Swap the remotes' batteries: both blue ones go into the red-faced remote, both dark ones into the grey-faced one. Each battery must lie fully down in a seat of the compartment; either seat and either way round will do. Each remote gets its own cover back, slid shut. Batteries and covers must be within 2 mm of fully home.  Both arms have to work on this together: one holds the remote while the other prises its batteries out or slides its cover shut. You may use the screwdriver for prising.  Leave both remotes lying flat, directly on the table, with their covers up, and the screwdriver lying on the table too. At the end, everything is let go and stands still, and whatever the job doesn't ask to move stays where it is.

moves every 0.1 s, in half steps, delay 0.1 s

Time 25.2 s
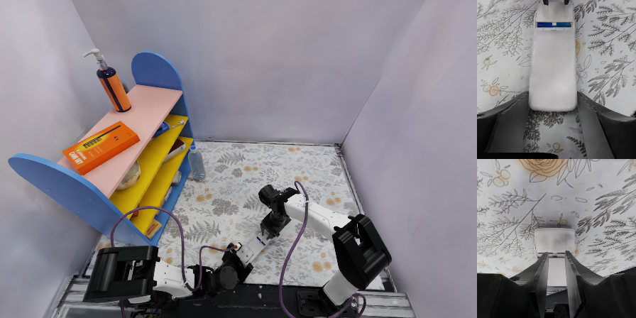C550 R532703325498600503568503426018 L512708306565543562569501427053

R484462505515500511500
R488472503510500510500
R490480502506500508500
R498494506504500506516
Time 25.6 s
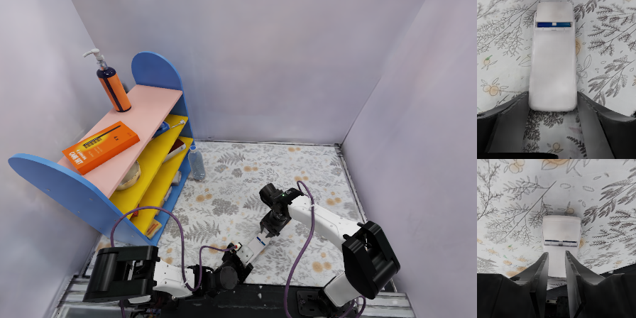C550 R531699325495600508567509427018 L512708306565543562569501427053

R503504512502498504516
R509510516500498502528
R511514519500498502517
R515518521498498500528
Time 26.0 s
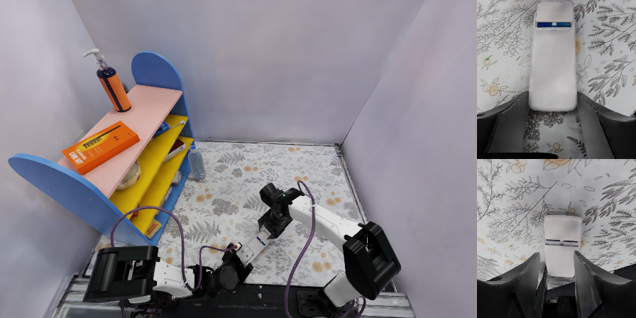C550 R532700326495600507567509426049 L512708306565543562569501427053

R515520521498498500517
R509516518498496502512
R503508514
R500512510498494502500
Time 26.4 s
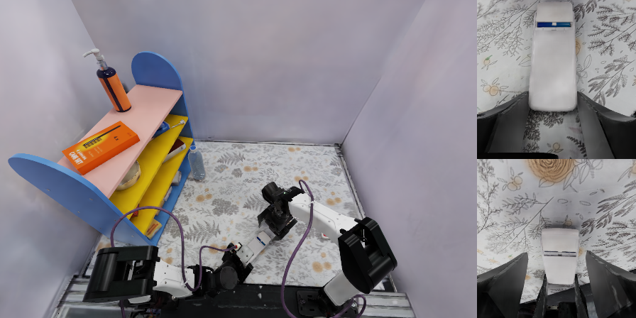C550 R534702328497600505566506425066 L512708306565543562569501427053

R500518506496494500500
R500518506
R500518504496496500500
R498516506498496500500
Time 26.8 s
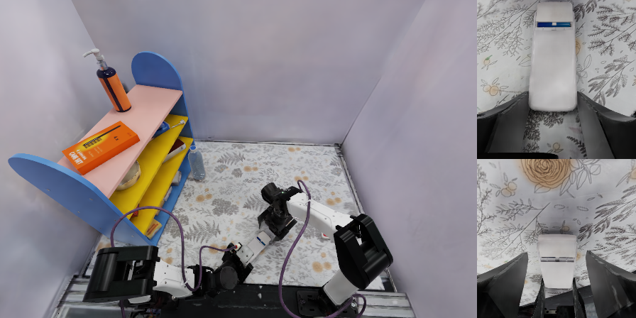C550 R534705327499600503567503426066 L512708306565543562569501427053

R500518504496496500500
R500520504494496500500
R500520502494496500500
R500520502496496500500
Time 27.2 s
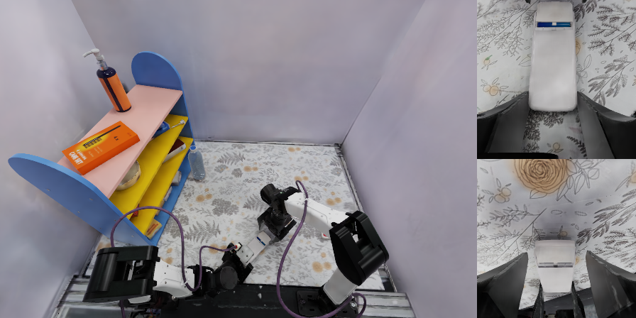C550 R535707327500600500567500426066 L512708306565543562569501427053

R498514504
R498508506
R498506506
R500506504
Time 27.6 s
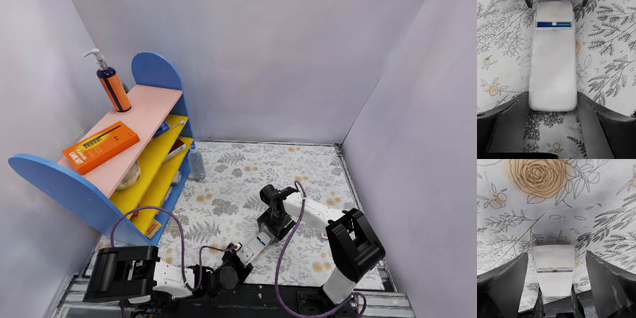C550 R535709327501600499567498426066 L512708306565543562569501427053

R500504504
R500504504
R500504502
R500504502
hold
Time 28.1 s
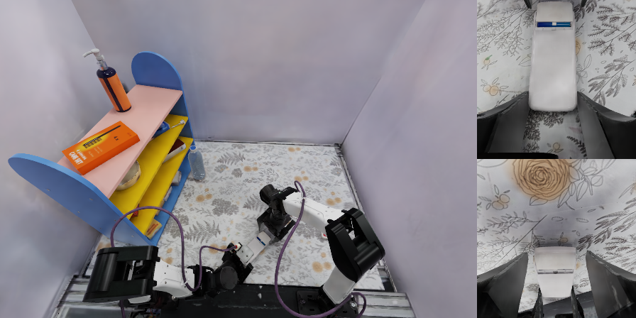C550 R535709327501600499568499427066 L512708306565543562569501427053

hold
hold
R498500496
R498500496
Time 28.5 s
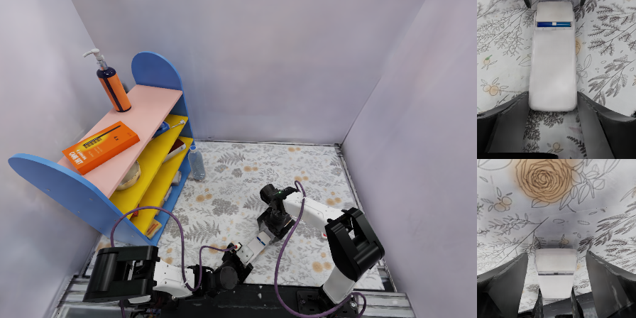C550 R535709328500600499568499427066 L512709306565543562569501427053

hold
hold
hold
hold
